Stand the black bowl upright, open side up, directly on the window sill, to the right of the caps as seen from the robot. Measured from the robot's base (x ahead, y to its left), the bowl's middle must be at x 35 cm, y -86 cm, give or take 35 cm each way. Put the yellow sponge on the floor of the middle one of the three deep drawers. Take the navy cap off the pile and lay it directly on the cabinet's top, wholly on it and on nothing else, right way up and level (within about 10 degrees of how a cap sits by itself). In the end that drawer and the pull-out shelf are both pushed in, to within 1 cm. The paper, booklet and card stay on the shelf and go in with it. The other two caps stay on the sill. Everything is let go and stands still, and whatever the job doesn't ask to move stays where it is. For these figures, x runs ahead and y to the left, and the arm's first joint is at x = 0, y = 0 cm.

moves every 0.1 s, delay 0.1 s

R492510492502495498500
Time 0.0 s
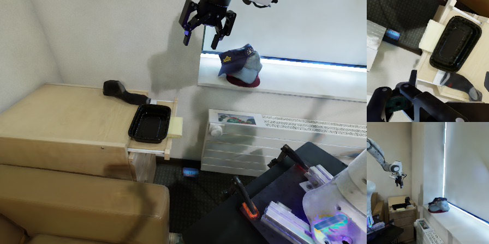C540 R512542383480598506408483465089e593437290

R484520484504489495500
R471534473507481492489
R463545466509476490489
R458551462511472489486
R457553461511471488494
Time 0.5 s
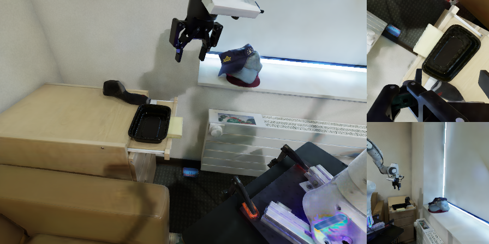C540 R505552375486599509415493448077e589437292

R457553462511472488489
R456553463511473489494
R455553463510473489490
R454553464510473489494
R453554472510473489489
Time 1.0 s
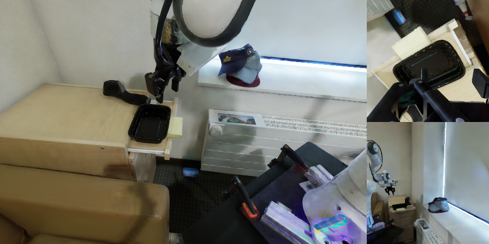C540 R489573357497597522445517418059e575440302

R453555480510474490493
R458558495509475490490
R463561508509476490494
R471561521509477490491
R476560529509479491495
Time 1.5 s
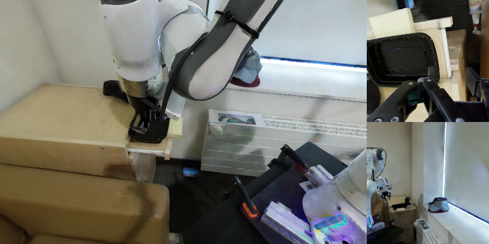C540 R478591351500595532477531408046e560447313

R480550528508483492495
R481540525507487494500
R484524517505492497500
R487511512504495499500
R490502508503498500500
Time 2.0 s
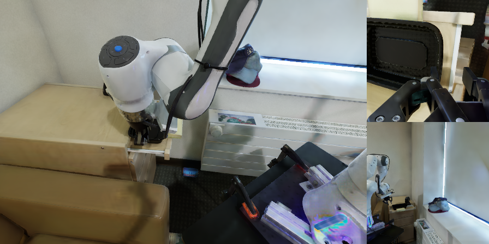C540 R474608358501592538498538408040e547458322

R492497506503499500500
R494496506503499500500
R495497505
R497498505
R499499504
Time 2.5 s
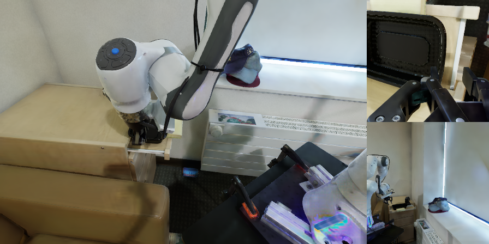C540 R472608359500592539499539408040e545460322

R500500502
hold
hold
hold
hold
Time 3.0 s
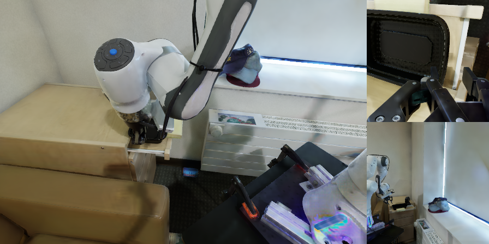C540 R472608360501591541500541409040e545460322

hold
hold
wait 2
R500510505
R500520510
R500528513
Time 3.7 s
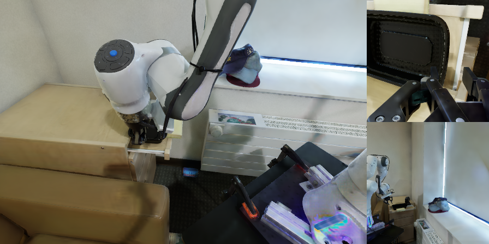C540 R472609361501591541499541409040e544461322

R498533513
R496533511
R494531509
R494528508498499502500
R494525508498499502500
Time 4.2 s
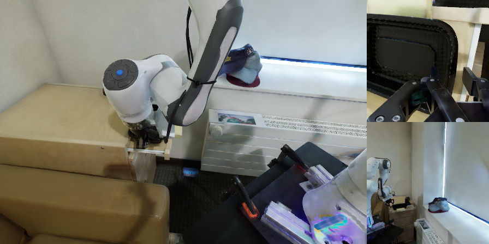C540 R473619366503591542500542409040e540467326

R494518505498499502500
R494511502498499502500
R494505499498499503460
R495501497498499503460
R496500497498499502464
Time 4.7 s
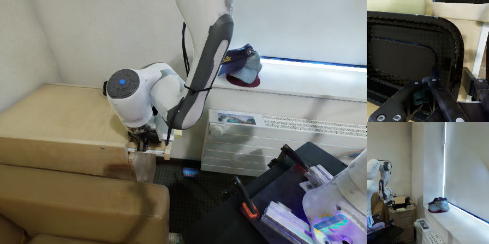C540 R473624368502591542500542409031e537472328

R497500497498500502474
R499500498498500501485
R499500498499500501491
R499500497499499501491
R499500497499499501491
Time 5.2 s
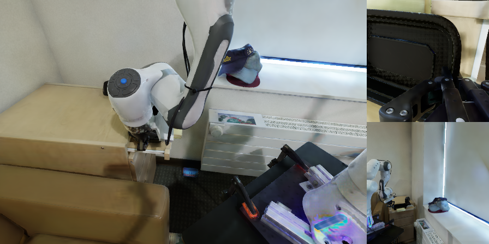C540 R472625368501591541499541409009e537472328

R499500497
R499500497
R500500497
R500500498
R500489498
R500479498
R500469498
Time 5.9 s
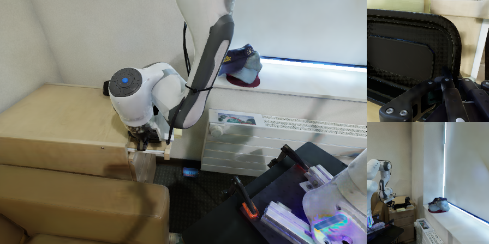C540 R472624368500591541499541409009e537471328

R501460498
R505450499
R510443500
R517439501
R523438502500500497491
